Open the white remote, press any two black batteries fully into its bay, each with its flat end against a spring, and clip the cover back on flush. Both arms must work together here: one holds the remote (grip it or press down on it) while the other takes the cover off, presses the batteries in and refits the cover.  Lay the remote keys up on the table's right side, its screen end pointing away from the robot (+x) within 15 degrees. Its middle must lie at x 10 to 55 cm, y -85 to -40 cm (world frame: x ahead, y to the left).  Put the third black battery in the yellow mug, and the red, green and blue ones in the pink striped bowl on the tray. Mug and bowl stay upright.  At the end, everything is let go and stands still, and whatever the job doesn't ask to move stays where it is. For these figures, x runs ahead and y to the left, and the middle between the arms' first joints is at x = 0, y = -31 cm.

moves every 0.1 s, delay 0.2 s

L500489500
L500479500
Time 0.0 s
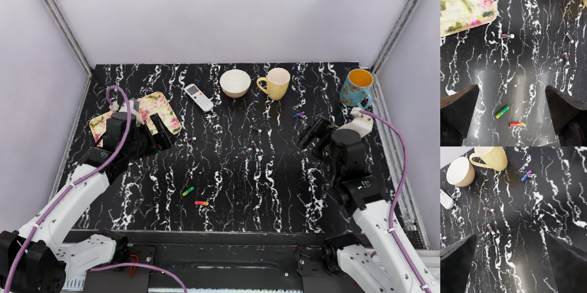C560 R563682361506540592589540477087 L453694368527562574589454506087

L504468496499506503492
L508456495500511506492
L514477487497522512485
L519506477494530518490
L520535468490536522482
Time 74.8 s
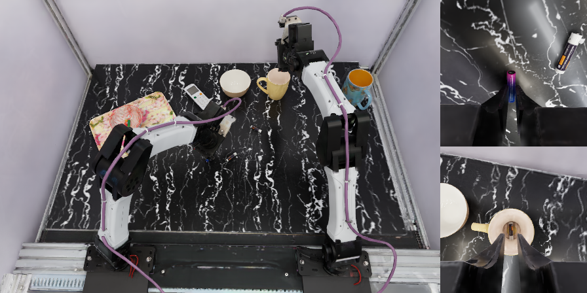C560 R550693442488559580599500515016 L486734376520594528580501440009

L500505498
L500505498
L500505498
L500505498
L500505498
L500505498
L500505498
L500505498
L500505498
L500505498
L500505498
L500505498
L500505498
L500494498
L500483499
L494463501500498500492
L489444503500497500491
L471431512501492500491
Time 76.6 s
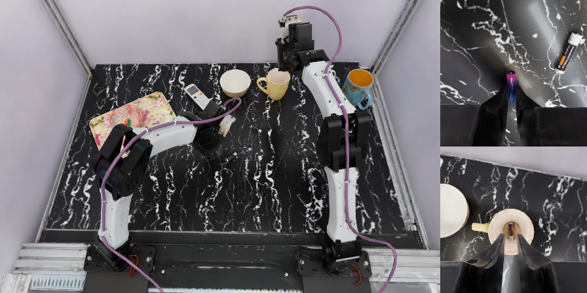C560 R550692442488559580599500515016 L486733375519595526580501440009

L454422523502487499492
L435424529503483499492
L426432528501481499491
L424443523500482500491
L425449520499483500491
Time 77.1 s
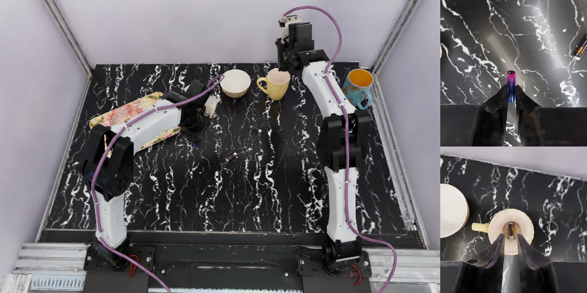C560 R550692442488559580599500515016 L471716385515594531589501455010

L425453521500483501491
L424457522501483500491
L424467523500483500491
L423479522498483501491
L423491522496483500491
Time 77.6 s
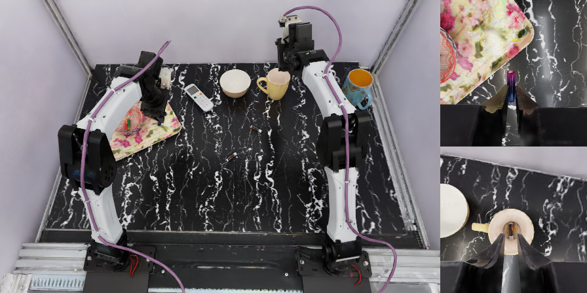C560 R550692442488559580599500515016 L438701400505593537599501485010

L424495521496483500491
L436502517497486500491
L448508513498489500491
L472515504499495500491
L489517500
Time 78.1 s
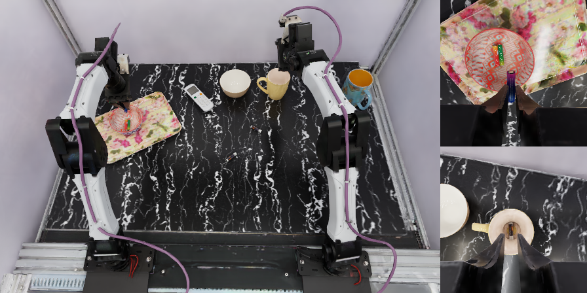C560 R550692442488559580599500515016 L413705410496594534600501507010

L497507501
L499498501
L499487505504501501491
L499485504504501501491
L499485502503501500491
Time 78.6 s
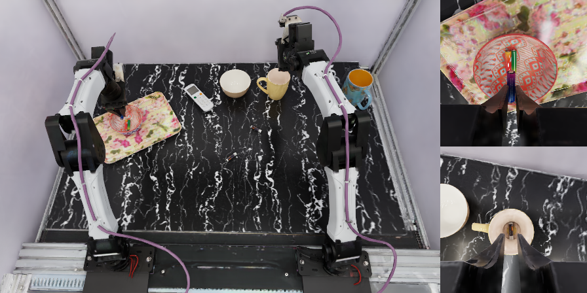C560 R550692442488559580599500515016 L410713410496595531600501509010

L499485502503501500491
L499486502503501500491
L499486502503501500491
L499486501
L499488500
L500490499
L500493498
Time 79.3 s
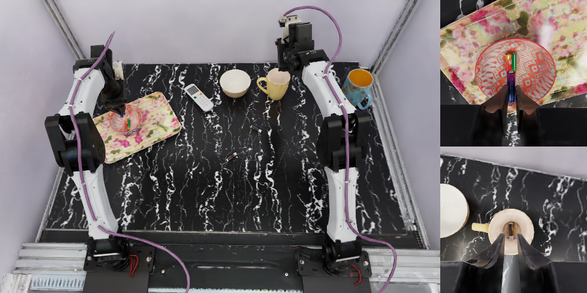C560 R550692442488559580599500515016 L410711411496594533600502508010

L500496498
hold
L499502498
L499502499
L499502500
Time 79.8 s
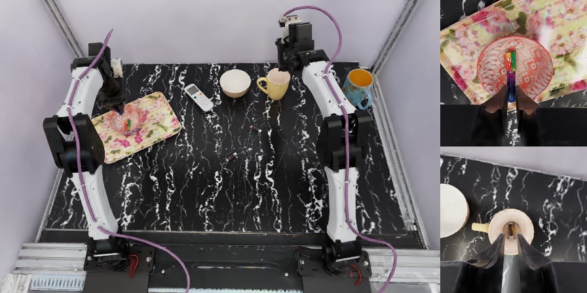C560 R550692442488559580599500515016 L410709410496594534600501508010

L499502500
L500502500
hold
L500502500
L500502500
L500502500
L501510500
L501518500
L502526500
L503531500
L503530502501500501491
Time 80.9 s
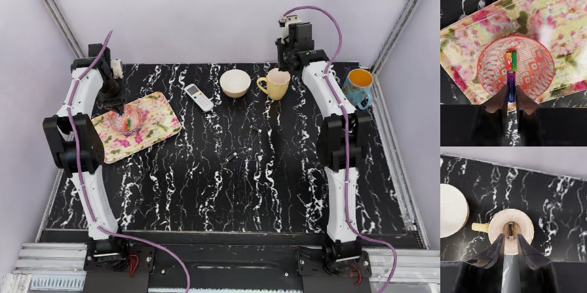C560 R550692442488559580599500515016 L410712410496594533600501508010

L503530504
L503529505
L504529505
L504521506
L504515505
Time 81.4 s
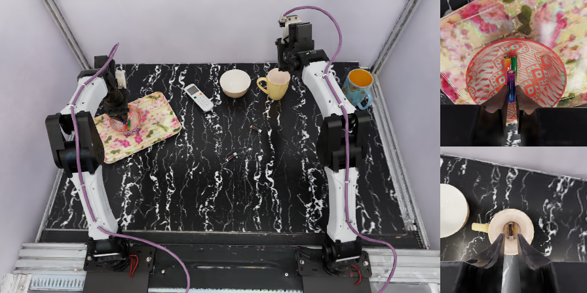C560 R550692442488559580599500515016 L410722409496595532600501508010

L504511505
L504511502
L504511500499500501514
L504511499499500501513
L503510499498500501512
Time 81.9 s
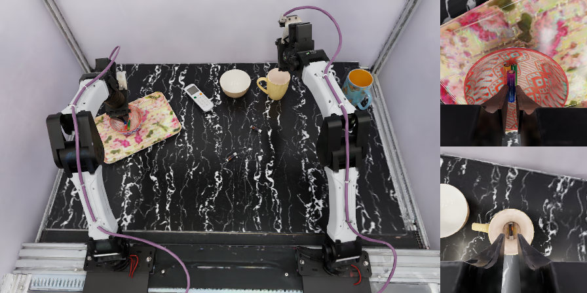C560 R550692442488559580599500515016 L410723410496594535600501508015

L502509499
L502506500
L501506500
L501506499
L500505499
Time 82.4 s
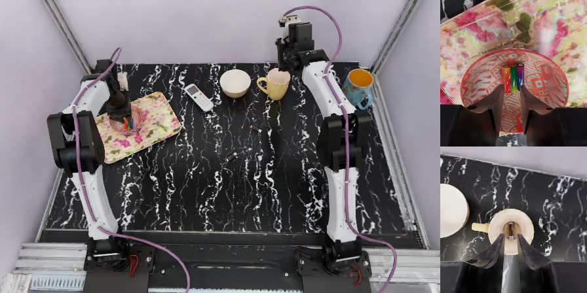C560 R550692442488559580599500515016 L411725410496594534600501508022

L499503499
L500500500
hold
hold
R502493491 L500489499
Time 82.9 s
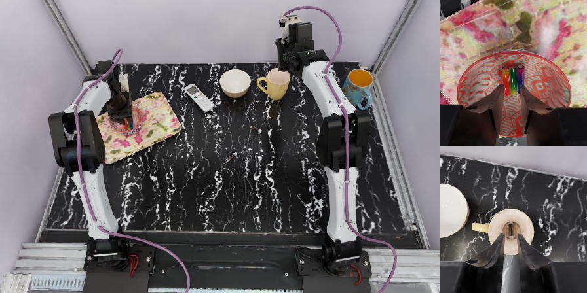C560 R550692442488559580599500515016 L411726410496594533600502508022

R503486481 L500479498
R500472465 L500464496
R496453456503498501500 L501450495
R469448460506492502500 L501440494
R444454469507487502500 L501435491
R417479479505482502500 L501437489
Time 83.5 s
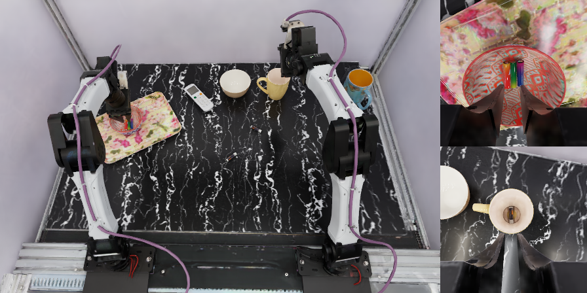C560 R551685430488560579599500516016 L411719410496594532600502508022

R403506484502479501500 L502438487
R404521490501479501513 L502453487
R410529496502480501513 L501466487
R414539501503481502525 L501476488
R414541502505481502517 L501479491
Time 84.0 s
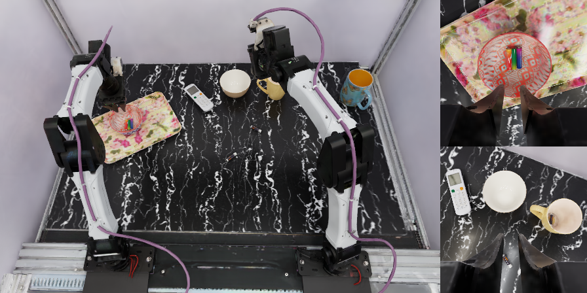C560 R519681422468556576592501539028 L411706409496595532600502508022

R419543505506483503527 L501478494
R424546507506484503517 L501478495503500500500
R440553514506489503522 L500478497504500500500
R454555521505492503511 L500482499504500500500
R466549525506495503508 L500489501
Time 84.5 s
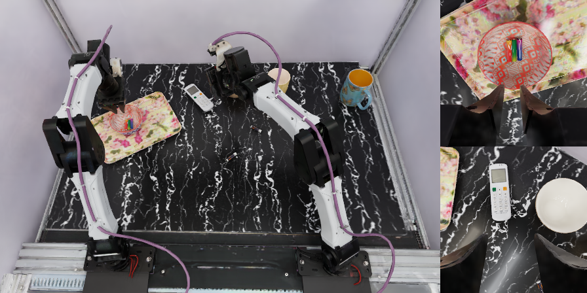C560 R490703422453556568582501557065 L411702407496595532600502508022

R472542527506497503500
R476529523507498503500 L500506501
R478521519506498504500 L500508500
R481509513506498503500 L500507500
R483501510506498503500 L500507500
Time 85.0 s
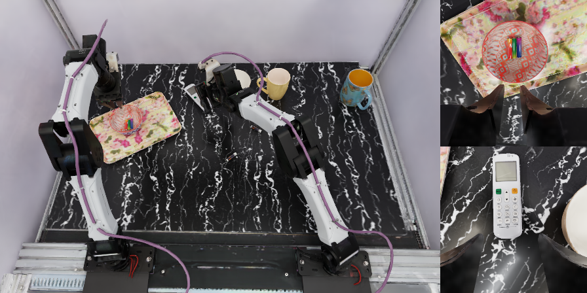C560 R486720428452556567582501558069 L411699407495594535600502508022

R485498507505498503500 L500507500
R486498505504498502500 L500507501
R487500504504498502500 L499507500
R487500504503498501500 L499507500
R489502503502498501500 L500507500
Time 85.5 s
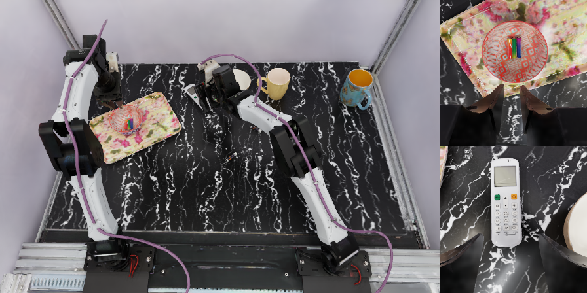C560 R484719430451553569582501558069 L411699407495594535600502508022

R493504501 L500506501
R498505500 L500506500
R501502500 L500504500
hold
hold
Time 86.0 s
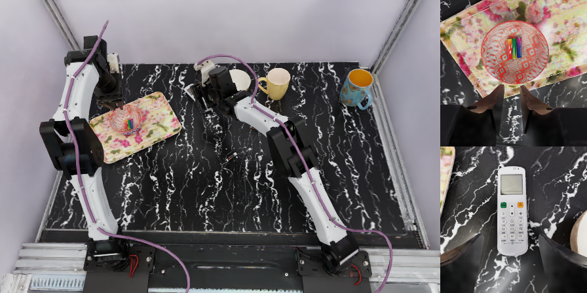C560 R481720430449552569581500559069 L411701407496594533600502508022

hold
hold
hold
R502501500
L500498500
hold
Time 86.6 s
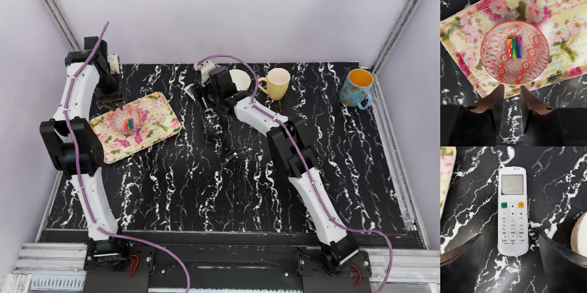C560 R481720430449551569580501560069 L411701407496594533600502508022

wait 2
R499507502
R498513504
R497519506
R496523507500500499500
R497520506 L500498500
R497513505
R498508505
R498507505
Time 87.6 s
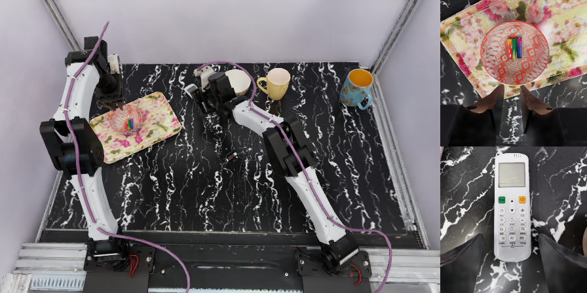C560 R481730431450554567580501560069 L411701407496594533600502508022

R499506504
R500508502
R500508500
R501506500
R501506500
